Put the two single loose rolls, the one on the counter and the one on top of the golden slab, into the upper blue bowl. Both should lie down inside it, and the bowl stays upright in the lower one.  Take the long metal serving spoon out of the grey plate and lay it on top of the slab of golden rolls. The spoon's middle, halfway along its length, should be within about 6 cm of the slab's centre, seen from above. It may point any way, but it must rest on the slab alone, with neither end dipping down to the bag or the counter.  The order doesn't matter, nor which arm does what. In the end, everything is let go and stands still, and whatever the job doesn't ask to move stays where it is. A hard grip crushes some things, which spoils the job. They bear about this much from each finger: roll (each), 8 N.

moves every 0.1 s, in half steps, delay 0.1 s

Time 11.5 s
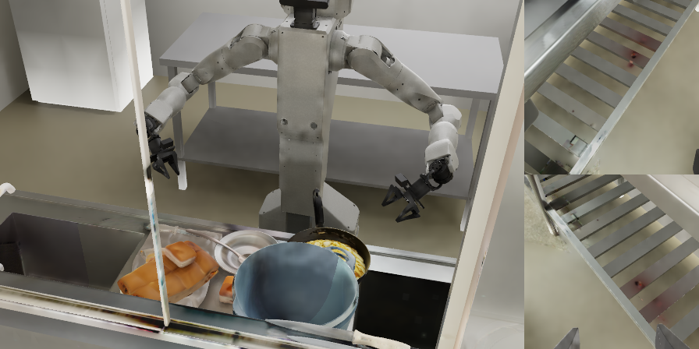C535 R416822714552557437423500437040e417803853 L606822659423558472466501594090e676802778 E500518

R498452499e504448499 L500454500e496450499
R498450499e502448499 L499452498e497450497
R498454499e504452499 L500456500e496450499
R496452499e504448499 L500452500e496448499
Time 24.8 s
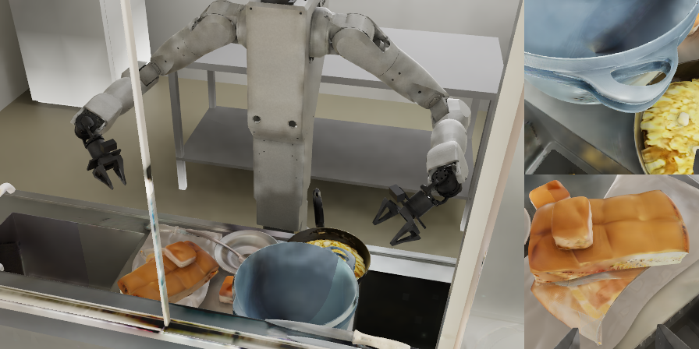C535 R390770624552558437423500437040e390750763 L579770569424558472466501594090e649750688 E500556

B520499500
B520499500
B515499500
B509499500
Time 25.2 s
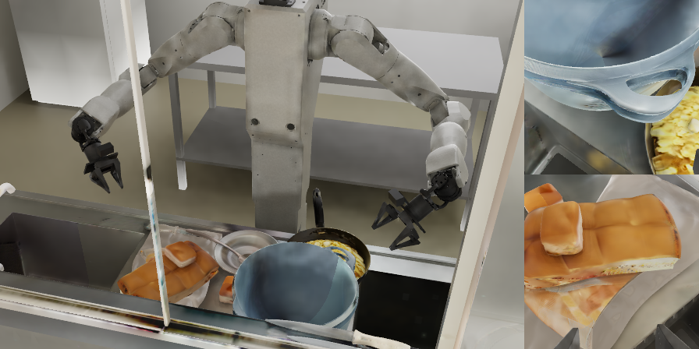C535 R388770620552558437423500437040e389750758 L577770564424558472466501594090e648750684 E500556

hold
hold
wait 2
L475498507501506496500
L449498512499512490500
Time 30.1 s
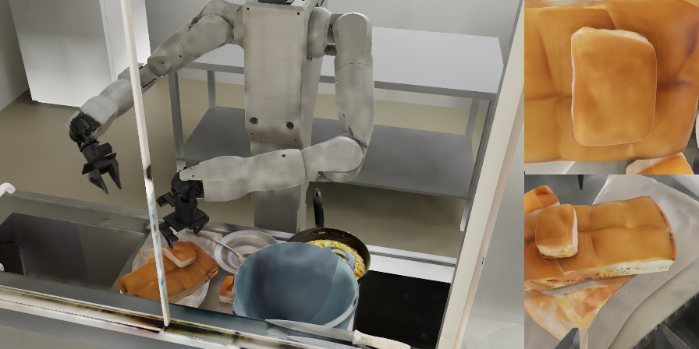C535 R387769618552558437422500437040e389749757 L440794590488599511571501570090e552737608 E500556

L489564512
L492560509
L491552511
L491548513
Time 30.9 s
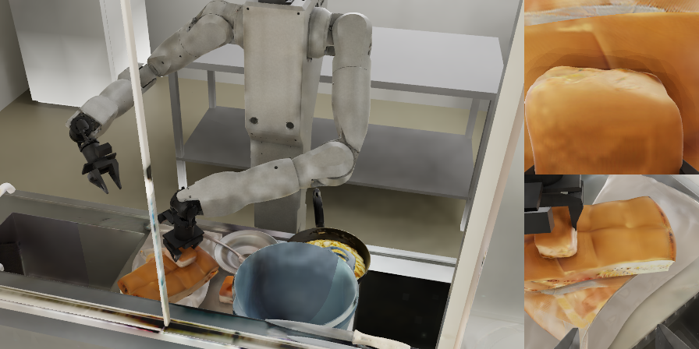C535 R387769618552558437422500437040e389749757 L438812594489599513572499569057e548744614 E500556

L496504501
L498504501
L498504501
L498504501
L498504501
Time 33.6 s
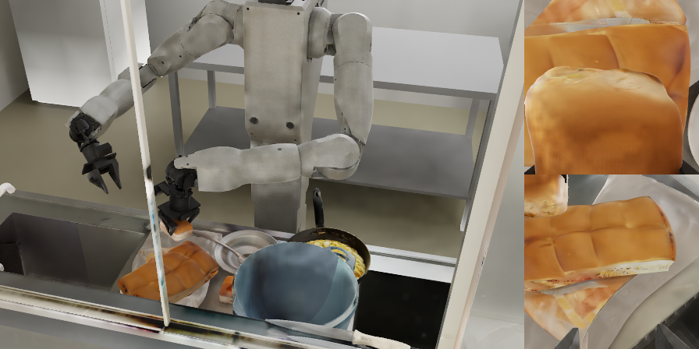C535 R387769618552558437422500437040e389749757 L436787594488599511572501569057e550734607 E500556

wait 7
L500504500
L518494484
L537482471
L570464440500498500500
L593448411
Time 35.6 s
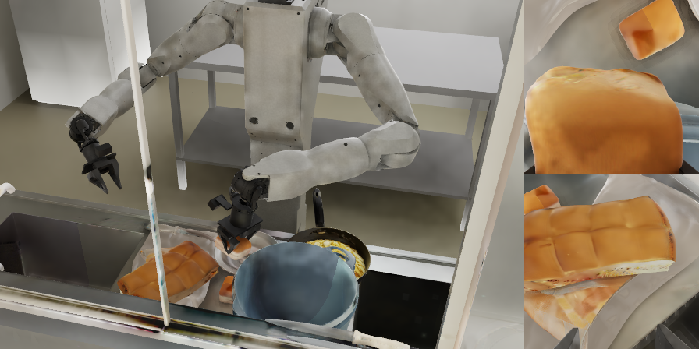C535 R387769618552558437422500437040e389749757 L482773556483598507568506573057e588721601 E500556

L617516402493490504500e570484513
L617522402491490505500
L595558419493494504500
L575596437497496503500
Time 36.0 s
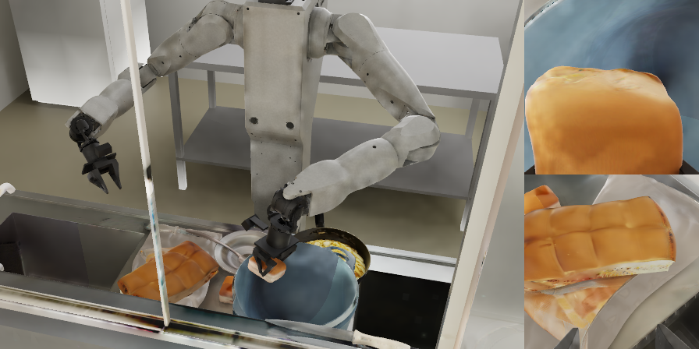C535 R387769618552558437422500437040e389749757 L504776538479598501564513575057e600719603 E500556

L546638470
L516658499
L493652510
L486642508e450570521
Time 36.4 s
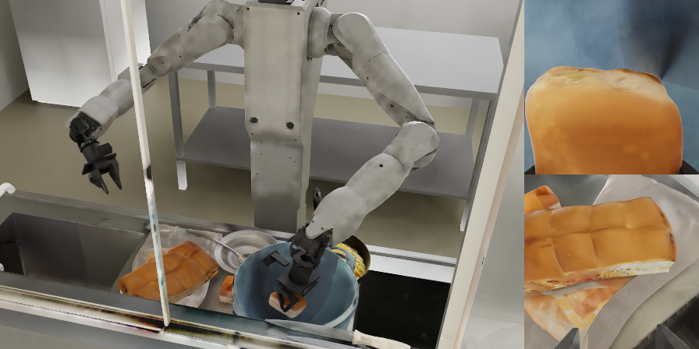C535 R388769618552558437423500437040e389749756 L515801530479598500562514577057e601726607 E500556

L489608505e457556516
L491584505
L493558504
L496544495
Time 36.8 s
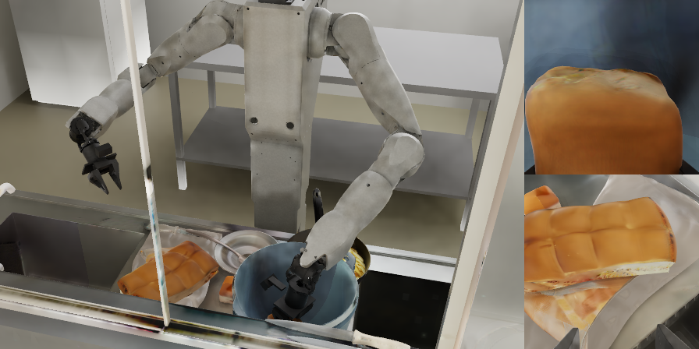C535 R388769618552558437423500437040e389749756 L514821533479598501563512576057e594735610 E500556

L497524497498500501513
R500504500 L495512497498500501513
L494504500501500502508
L494504500
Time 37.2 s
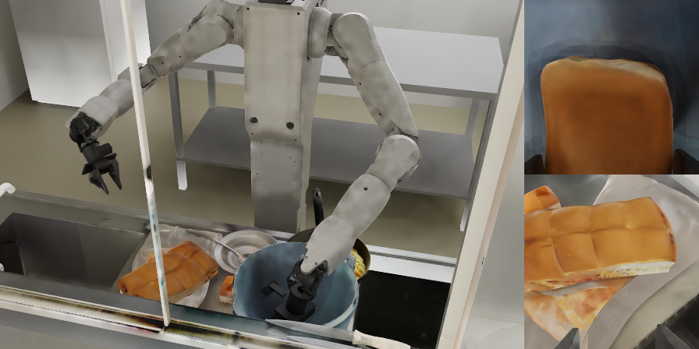C535 R388769618552558437423500437040e389749756 L514825531479598500563513577069e591737610 E500556

L496504501
L498504501
L498504499
L498504499
L498504501
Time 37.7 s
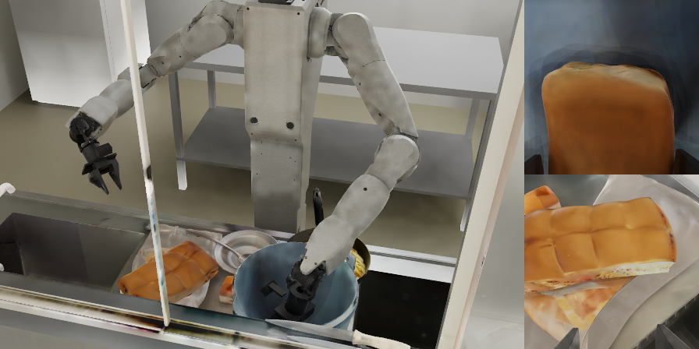C535 R388769618552558437423500437040e389749756 L514825531479598501563513577069e591737610 E500556

hold
hold
L502504499
L502504499
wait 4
L500476500
L500450500
L499402498
L507364488
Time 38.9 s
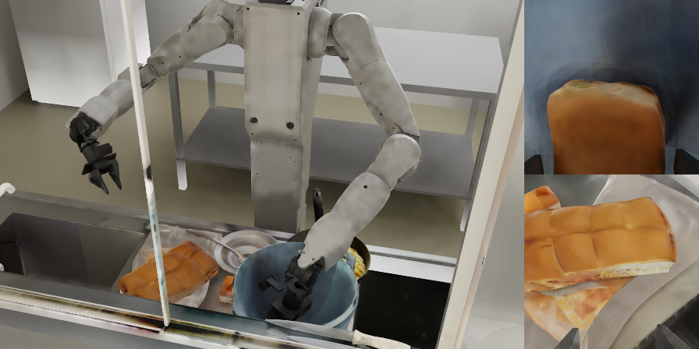C535 R388769618552558437423500437040e389749756 L512820534478598502564512576069e593735610 E500556

L508342483
L504340486
L490358517493504498500
L475372543493510496500
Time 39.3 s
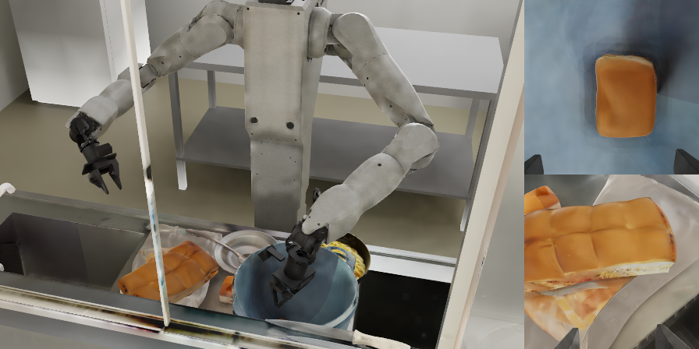C535 R388769618552558437423500437040e389749756 L512791533478598501563513576069e601726607 E500556

L454412580485528492506e521484500
L441448600476544488506e511498503
L426486629476548488508
L430508640479546485505
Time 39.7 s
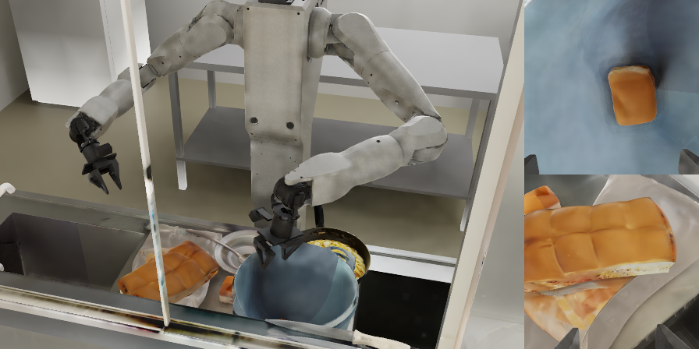C535 R388769618552558437423500437040e389749756 L503774548484598491578518559075e605721606 E500556

L427504633480544487507
L422496628478544490505
L421500624476548488507
L425508625473550487505
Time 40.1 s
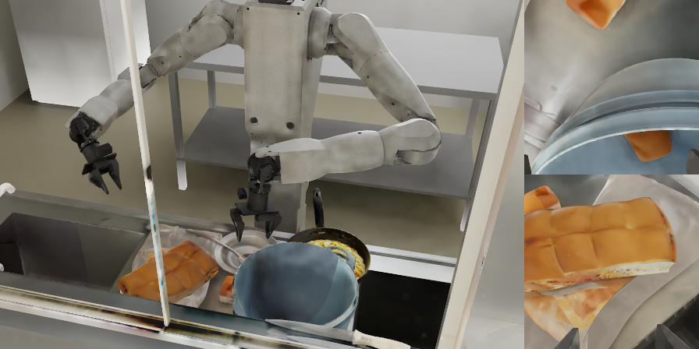C535 R388769618552558437423500437040e389749756 L489776574489598480594516529083e601722605 E500556

L440542602478552490506
L454572581483552490500
L485606535490542494500
L512628505498532499500
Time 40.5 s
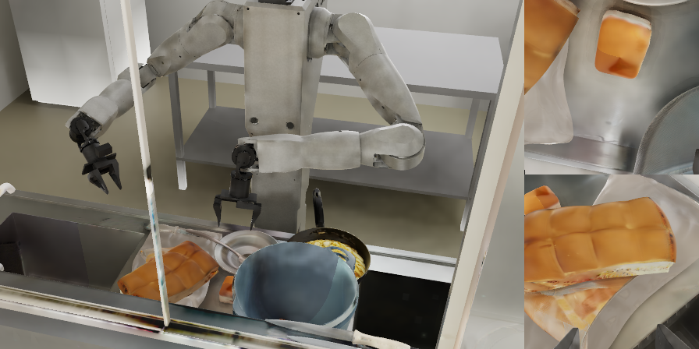C535 R388769618552558437423500437040e389749756 L477785593486594470599511490089e593726604 E500556

L525608485501518498500e526550534
L531578479501510496500e524548533
L514538490
L506516498
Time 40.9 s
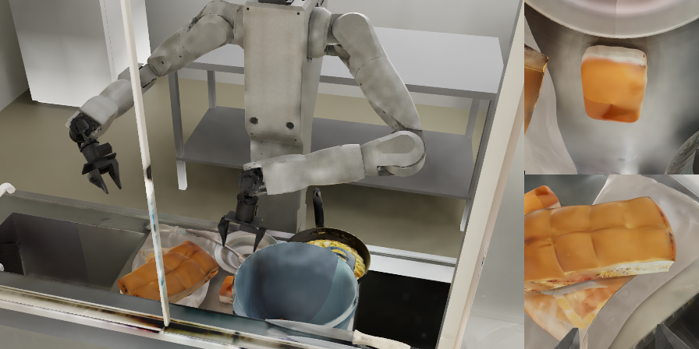C535 R388769618552558437422500437040e389749756 L480803592484594472597510477089e596733609 E500556

hold
L499500496
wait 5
L489520499
L479540498500502500500
L481568485
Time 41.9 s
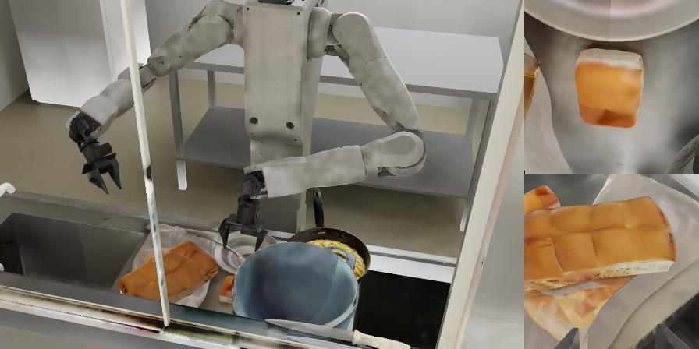C535 R388769618552558437422500437040e389749756 L480806590483594471597510476089e596734610 E500556

L490586480e481550526
L505592474e486554531
L507590479
L504580486
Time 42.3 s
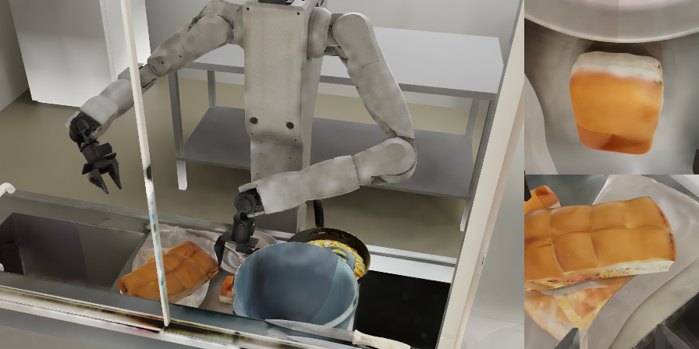C535 R388769618552558437422500437040e389749756 L477817585482594471596511475089e592740613 E500556

L498564484
L488552493e478534519
L487548498e481536520
L496538507502502499467
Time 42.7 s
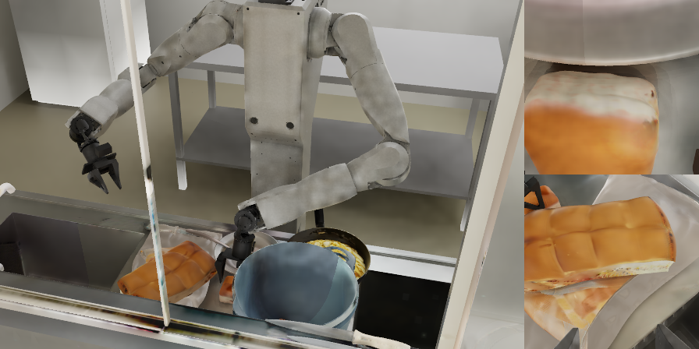C535 R388769618552558437422500437040e389749756 L478829580483594471596509475089e588744615 E500556

L501522510502502499467
L500510508502502499480
L502508506
L503508503
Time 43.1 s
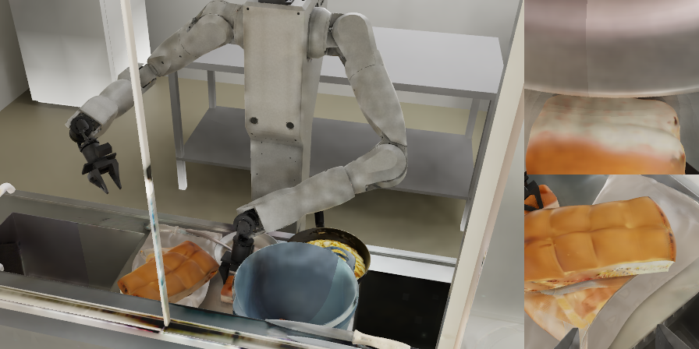C535 R388769618552558437422500437040e389749756 L477833580483594472596510475057e587747617 E500556

L503508503
L502506501
L501506502
L501506502
L501506502
L500504500
L501504502
L500504500
L500504500
L500504500
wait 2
L500504500
hold
L503480512
L508458521
L501428531
L500410523
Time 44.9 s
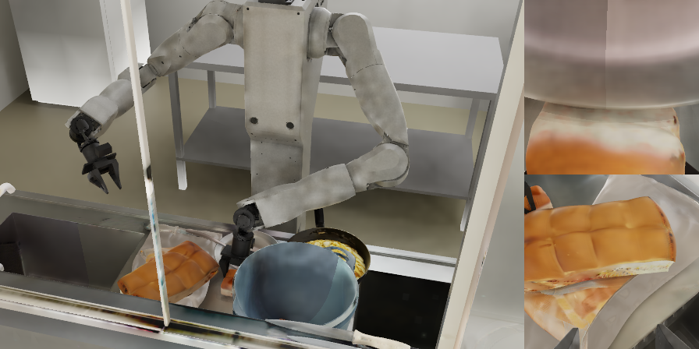C535 R388769618552558437422500437040e389749756 L477830585483595474596509473057e588746617 E500556

L485386519
L471376521
L470400517e492490488
L475430513e490498493
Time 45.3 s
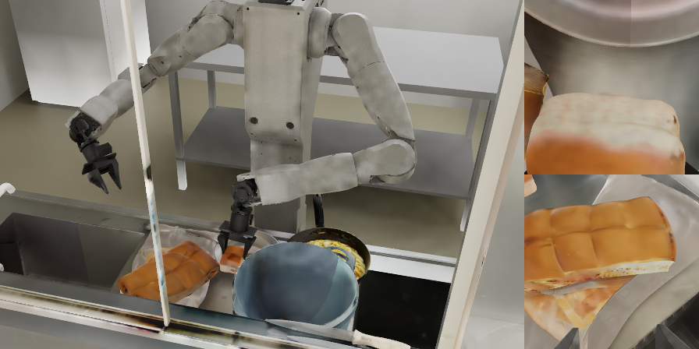C535 R388769618552558437422500437040e389749756 L475808590484595473596509474057e591742614 E500556

L488470510
L498496509
hold
hold
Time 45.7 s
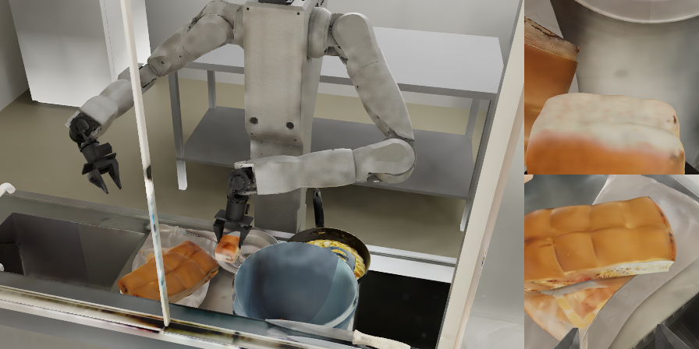C535 R388769618552558437422500437040e389749756 L473801591483595472596510474057e590741613 E500556

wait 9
L499478498500492500500
L503454497500486500500
L507410490499478502500
L513378480499470502500
L534378459501460502500
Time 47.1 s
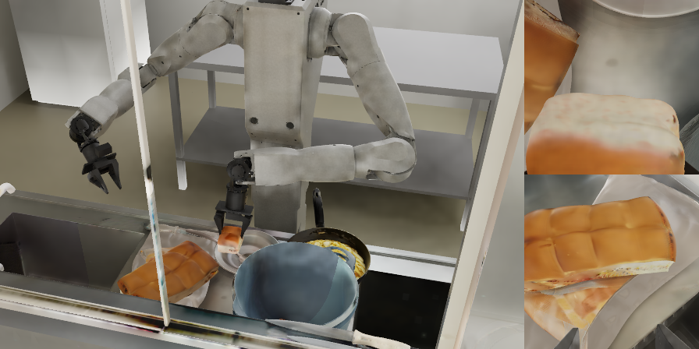C535 R388769618552558437422500437040e389749756 L475793592487595472598508484057e590740612 E500556

L560396439502454501500
L592440422508448498500e552442479
L608470411511446495500e564438484
R519512507504494507500 L618486396509448493500
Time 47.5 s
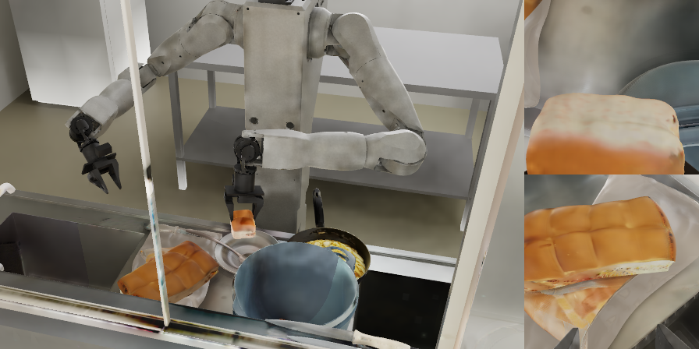C535 R387769618552558437422500437040e388749757 L486772582497597474598509520057e595730607 E500556

R538520516510490512500 L617492392509450495500
R568534528519482522500 L617502402512452497500e561458503
R588546539527476530500 L619508406512450497500e554454501
R602550544531472535500 L612516403510446497500
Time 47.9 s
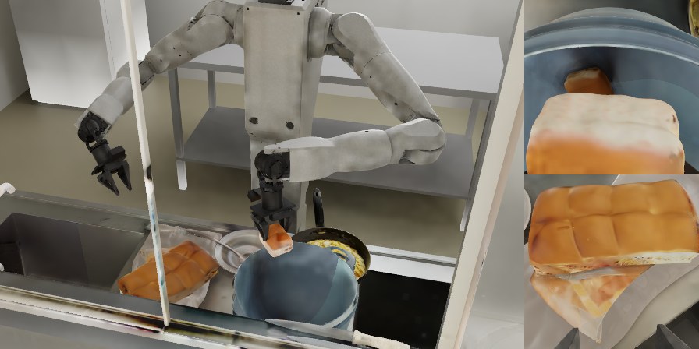C535 R397774622550568447428499430040e386745757 L509771563508598484585502553057e606723607 E500556

R599548542529470537500 L603526404510444497500
R596548539528470538500 L578576432510466497500
R590544532526472538500 L556618457506486498500e505516509
R592548530515482525500 L526650488e493532510
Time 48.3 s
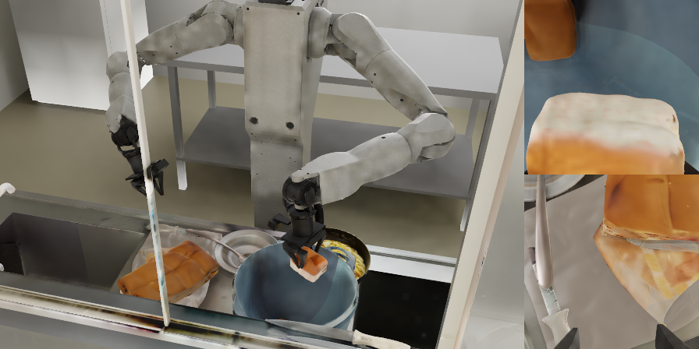C535 R418786632540588474444500417040e378737753 L527778545512599491565499576057e611720609 E500556

R605560532509490516500e517536479 L515650500
R607564534503496503500 L497634497
R593564528 L495636504
R564550521 L495612505
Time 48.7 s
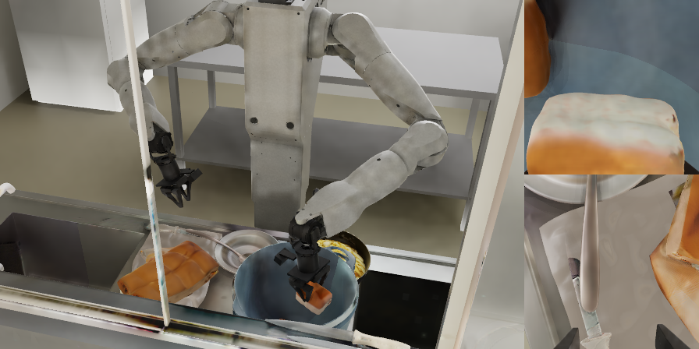C535 R436796638533593482451500413040e379740748 L531803544513599493564497577057e610727611 E500556

R547540518 L496588509
R521520507 L497560503
R504508501 L497546497
R498504499 L499526496498502501513
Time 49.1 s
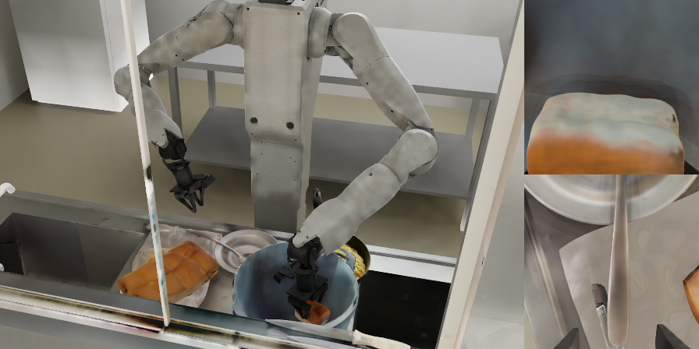C535 R446804641533592482450501413040e384746750 L531822546513599494564496577057e604734613 E500556

R498504499 L499514498500502500513
R498504499 L500508500500500500508
R498504501e510512506 L498506501
R498504501e510512506 L498506501
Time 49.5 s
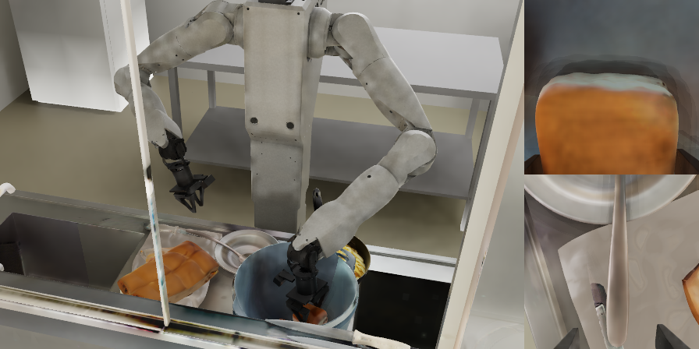C535 R445804641533593481450500413040e384747750 L531824545513599493564497576070e603735613 E500556

R504506501 L498508501
R505506505 L498506501
L498506501
L500504500
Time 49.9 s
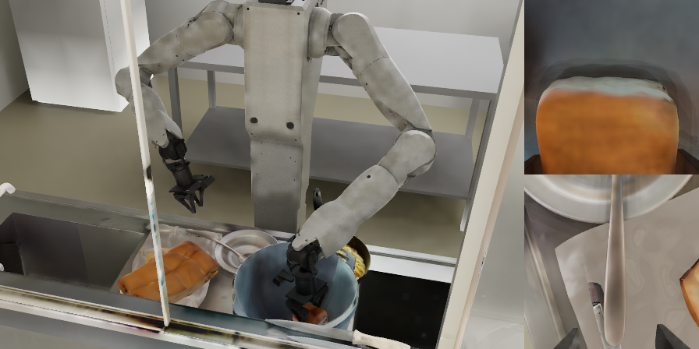C535 R445804641532593481450500414040e385747751 L530824545513599493565497576070e603735613 E500556

L502504499
R500504500
R500504500 L500504500
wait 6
R510530493 L500476500
R519554486 L500450500
R534584480 L500406500
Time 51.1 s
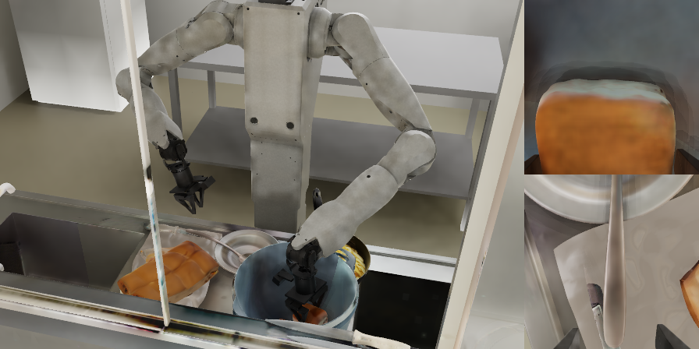C535 R446807641532593482450500413040e387749750 L530823546513599494565496576070e604734613 E500556

R536596471498502499500 L505366488
R534588472 L506344484
R531572479 L504342484
R522556481 L512350497
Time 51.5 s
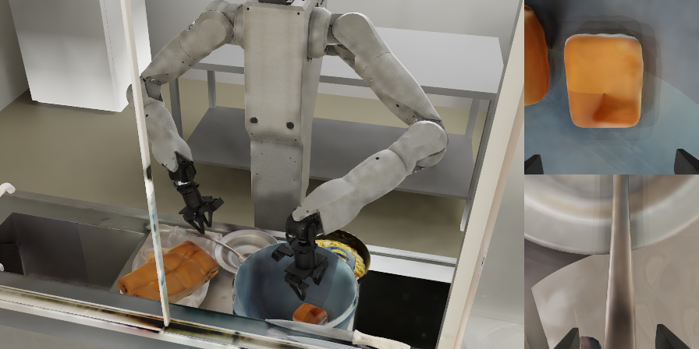C535 R453825637533593482449501414040e396759747 L529798546513599494565496576070e610725611 E500556

R516546483e537534492 L517354501
R507526490500500500492e528526496 L562382520
R507510496499500498492 L599410534
R504504501499500498485 L636444553e625434560
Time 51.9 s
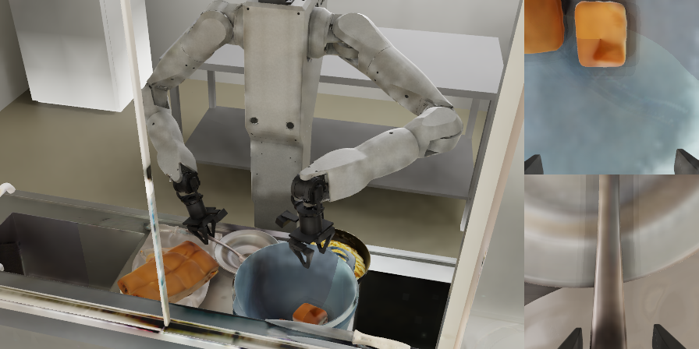C535 R454831634532593480449499414037e402764746 L531773547512599492566498575070e616715609 E500556

R498504501500500500485 L651464561e632434575
R500504500500500500485 L626470549e609442569
R499504498500500500488 L603466539e589452562
R500504500500500500492 L564478521e553472541
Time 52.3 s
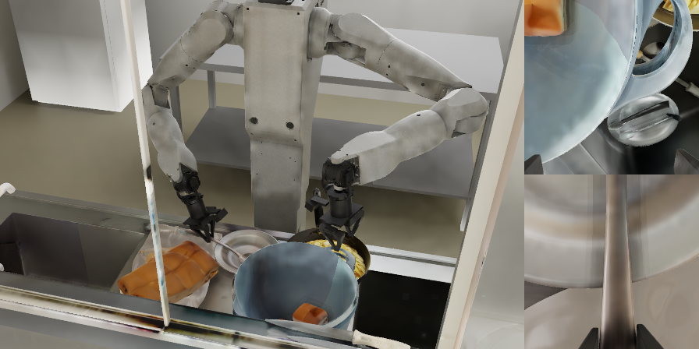C535 R455832635533593481449500414020e402764746 L553766557513599494565497576070e636706619 E500556

R500504500500500500492e509508504 L529492506
R502504499500500500492e509508504
R502504499 L492502502
R502504501 L495502504
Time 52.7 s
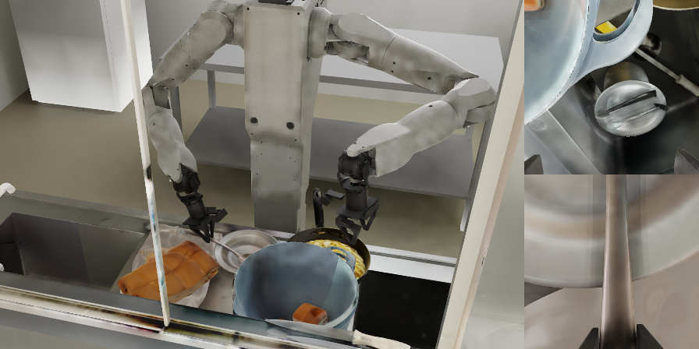C535 R455831634532593481449500414020e403764746 L561763558513599493563497577070e642702625 E500556

R501504502
R501504502
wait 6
L500504500
L500504500
R500484500
R500466500
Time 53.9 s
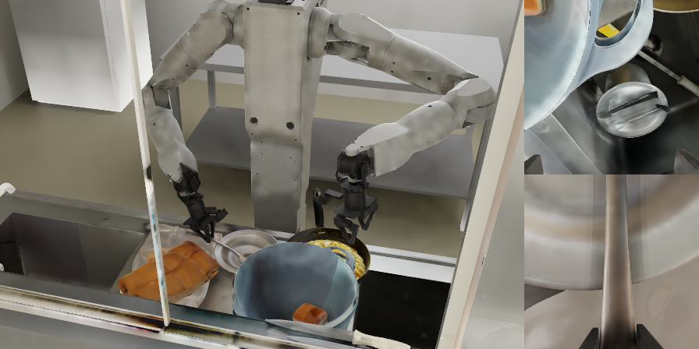C535 R455831634533593481449500414020e403764746 L560763559513599493564497577070e642702624 E500556

R499434496
R495414495
R493398491
R493392491e474484489
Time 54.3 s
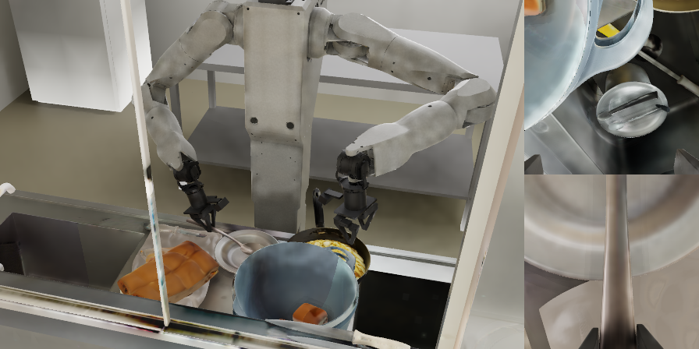C535 R456819635533593482449501414020e399762746 L560763559513599493564497577070e642702624 E500556

R494416493e485492492
R496446493
R504478499
R498494499
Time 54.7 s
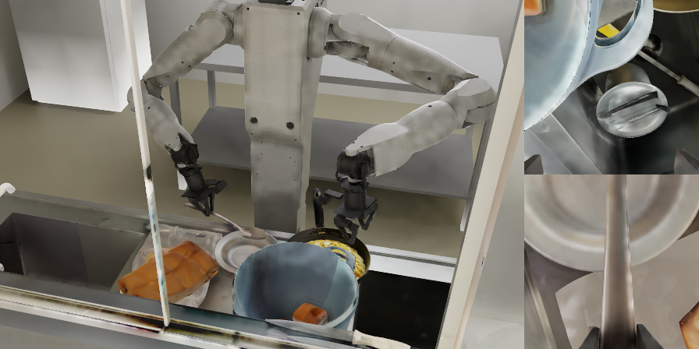C535 R456804635533593481449501414020e396760745 L560763559513599493564497577070e642702624 E500556

R497498497
hold
hold
hold
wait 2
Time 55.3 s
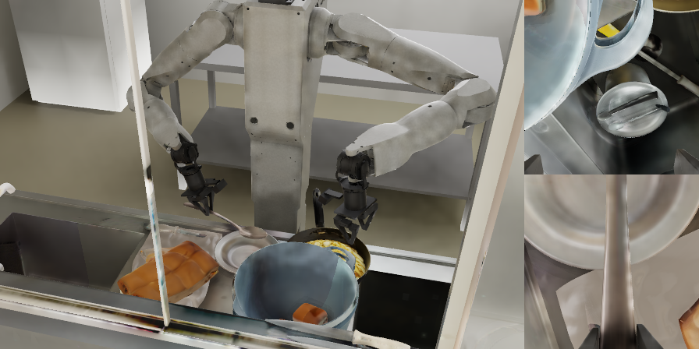C535 R455804635533593481449501414020e395759744 L560763559513599493564497577070e642702624 E500556

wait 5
R492494486499490498490
R482486474499480496490
R461474444496466495490
R445468424492456494490
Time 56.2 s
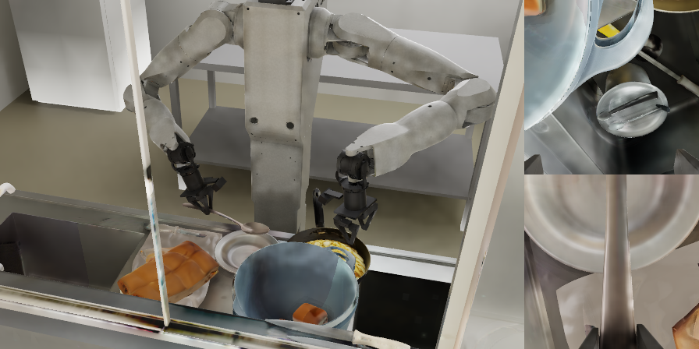C535 R454801632537591485458502409020e393758740 L560763559513599493564497577070e642702624 E500556

R433472404494446493490
R422474387496440495490e480486371
R414484373498434499490e488484347
R403490357499426498490e496476323
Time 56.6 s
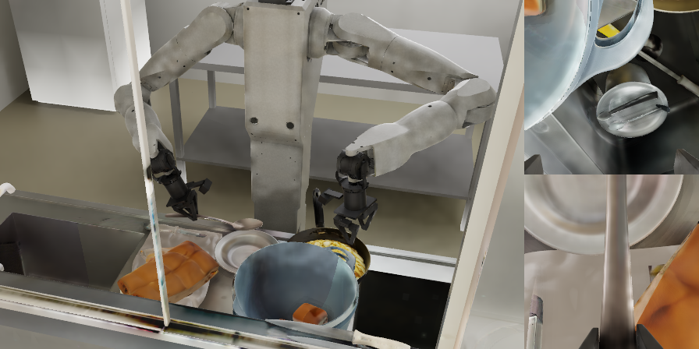C535 R445797620543590494484501401020e388754726 L560763559513599493564497577070e642702624 E500556

R394492339499416498490e503466298
R378492320498408499490e513452274
R365492303498398499490e525436250
R352490286498390501490e542420224
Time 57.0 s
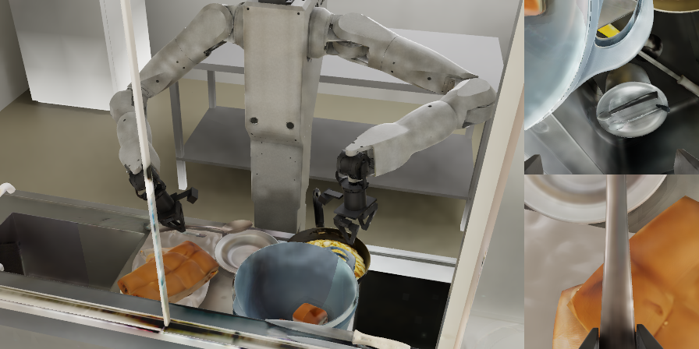C535 R437798607545589505509501400020e388752710 L560763559513599493564497577070e642702624 E500556

R350508287496390501490e556412220
R348526285496390501490e569400214
R363542310497404503490e567404244
R379554337495418504490e563410276
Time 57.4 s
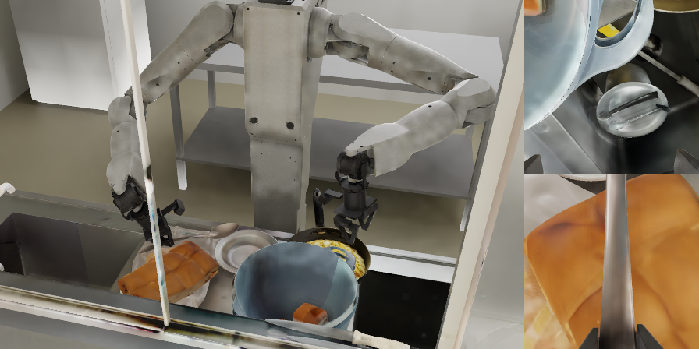C535 R429802594544588517535501406020e390749692 L560763559513599493564497577070e642702624 E500556

R394554362495434505490e554416310
R408552389495448505490e545424344
R425534411495462505514e530430377
R442518433495474504511e516438410
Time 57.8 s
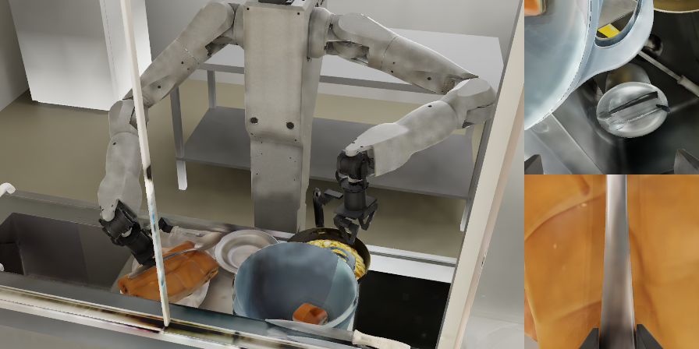C535 R421810582539588527555501417020e395743675 L560763559513599493564497577070e642702624 E500556

R458504454495484504519e504450441
R473496472497494503511e497464466
R488494487499500502507
R495500495
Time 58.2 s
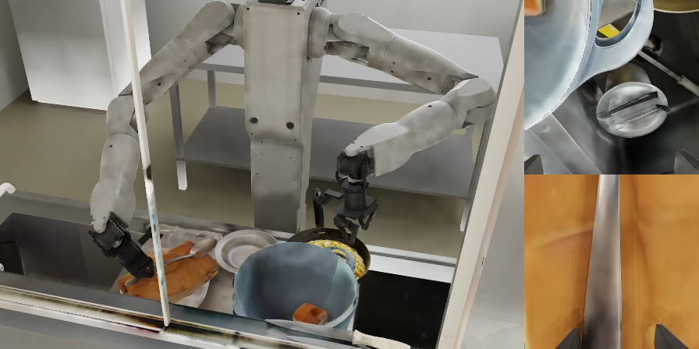C535 R415810575536589528563500422039e396734664 L560763559513599493564497577070e642702624 E500556

R495510505
R497510505
R497510505
R499508504
R501508504
R499506502
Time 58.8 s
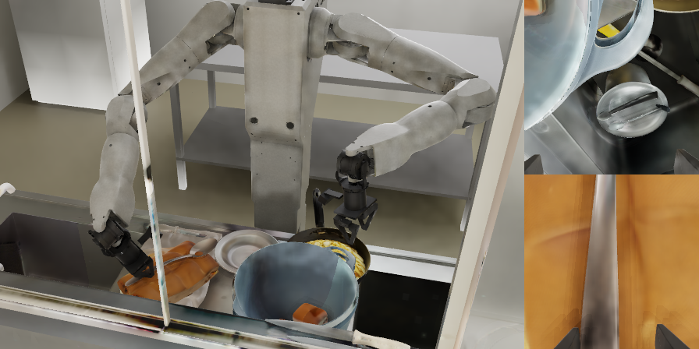C535 R415810575536589528563500422040e396734664 L560763559513599493564497577070e642702624 E500556

R498504501
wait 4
R500482500
R500460500
R493424510
